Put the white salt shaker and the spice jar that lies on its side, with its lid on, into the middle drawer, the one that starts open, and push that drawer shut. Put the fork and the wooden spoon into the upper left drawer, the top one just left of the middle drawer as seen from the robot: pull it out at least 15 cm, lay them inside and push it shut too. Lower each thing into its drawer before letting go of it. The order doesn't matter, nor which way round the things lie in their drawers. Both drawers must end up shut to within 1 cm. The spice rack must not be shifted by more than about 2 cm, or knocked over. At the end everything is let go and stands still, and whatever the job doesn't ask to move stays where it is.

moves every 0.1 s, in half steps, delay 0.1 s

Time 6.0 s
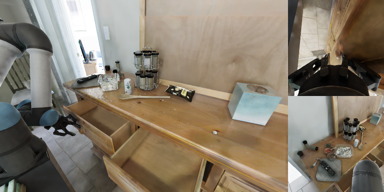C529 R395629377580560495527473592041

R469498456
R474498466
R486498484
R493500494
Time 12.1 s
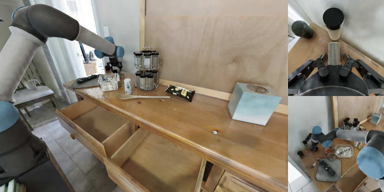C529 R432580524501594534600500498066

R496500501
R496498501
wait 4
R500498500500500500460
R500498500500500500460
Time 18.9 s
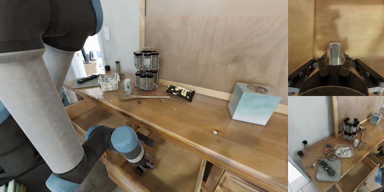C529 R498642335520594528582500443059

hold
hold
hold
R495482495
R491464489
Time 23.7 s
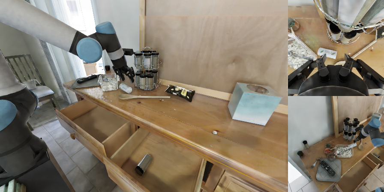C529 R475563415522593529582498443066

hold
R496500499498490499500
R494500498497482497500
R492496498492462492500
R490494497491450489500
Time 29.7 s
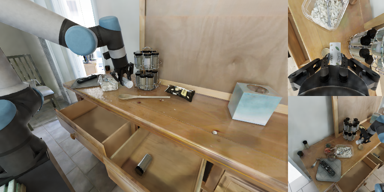C529 R474560401508595530578475558038

R514494346500536508490
R523508346499538510490
R526514347499538510490
R538526351499540510490
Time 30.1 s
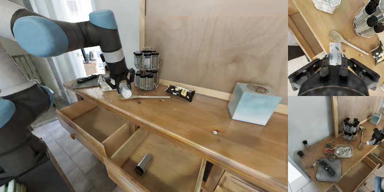C529 R477560372509596527590481538038

R544532352500540508490
R556546362499540510490
R560554367497538510490
R572568379498538508490
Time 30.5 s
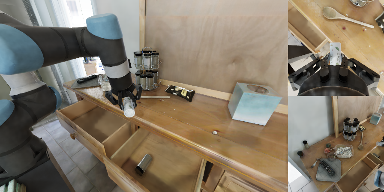C529 R486568346509597524598487514038

R578572385498538506490
R583586397500538506490
R582592402500538508490
R578606416498540508490
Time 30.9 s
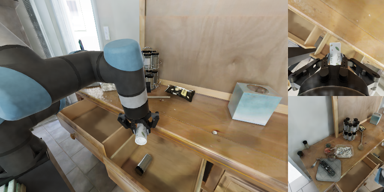C529 R499582327509597521599492491038

R576614424498542508490
R569628440498542506490
R564632450498540506490
R555636466498538506490
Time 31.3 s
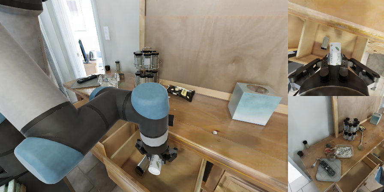C529 R512604314510598518594497466038

R551634475498538506490
R537616488499528504490
R527594493499520502490
R518568497500510500490
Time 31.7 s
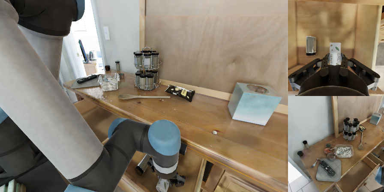C529 R520628310510598515585500447038

R513556497500508500490
R509546498
R506544500
R504526499
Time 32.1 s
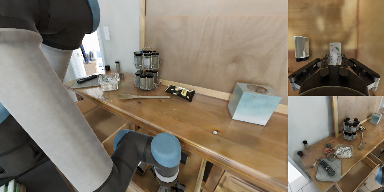C529 R521638310510598514582500443038

R504510499
R505498497500500500521
R505498497500500500521
R502498499500500500521
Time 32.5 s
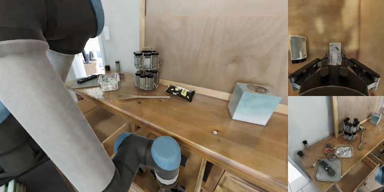C529 R522641310510598514582500443041

R501498498500500500513
hold
hold
hold
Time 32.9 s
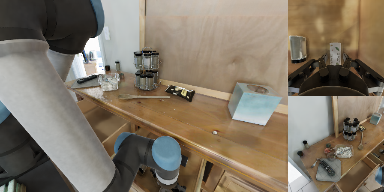C529 R522641310510598515582500443058

hold
R499480496
R498462493
R489422487501500498500
R480398482503500497500
R464370473511500491500
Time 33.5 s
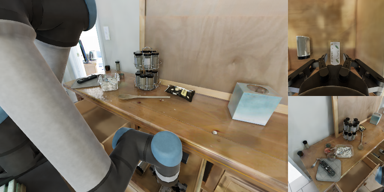C529 R521632309510598515582500443058

R451364467518500488500
R433370452523500484500
R421382442526500482500
R405432425524502482460
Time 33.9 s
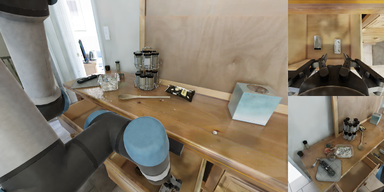C529 R511608302518595526582500443058

R399472415523502484460
R401538418523500484460
R408572428526500482468
R432614462523500484483
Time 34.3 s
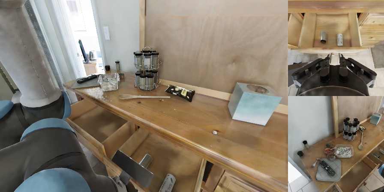C529 R494605287528587540582500443020

R450632484523500484493
R480622511518500488500
R494598521515500490500
R511554534507500496500
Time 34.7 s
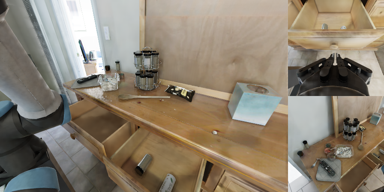C529 R486627284536579550582499443008

R518528540
R519506536
R516504532
R517502534
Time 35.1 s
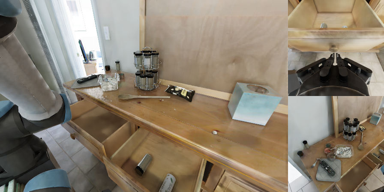C529 R489632289537577552582499443008

R523502542
R541502568
R554502588
R566502606
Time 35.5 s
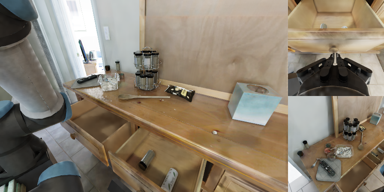C529 R495632297537577552582499443008

R567500608
R571500609
R571500609
R565502600
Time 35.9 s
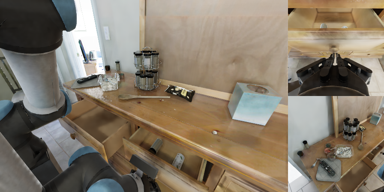C529 R508631316537577552582499443008

R556502590
R540502565
R526502547
R517504530
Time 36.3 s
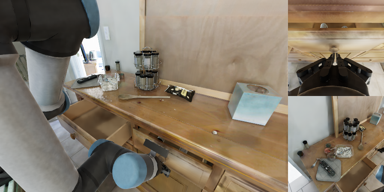C529 R518631330537577552582499443008

R513504527
R507504519
R501504511
R499504504
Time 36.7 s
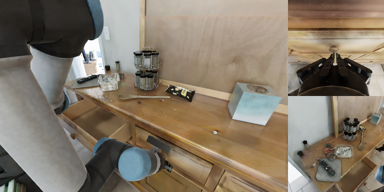C529 R520631334537577552582499443008

R499504504
R499504504
R499502504
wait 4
R489492487
R479484471
